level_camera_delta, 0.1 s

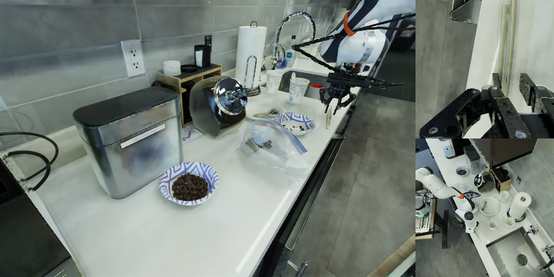R 541 382 800, 0 100 1, -88 0 48, 30. Camera 412, 0 55 83, 100 0 0

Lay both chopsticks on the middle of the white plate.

R501500497500501500501
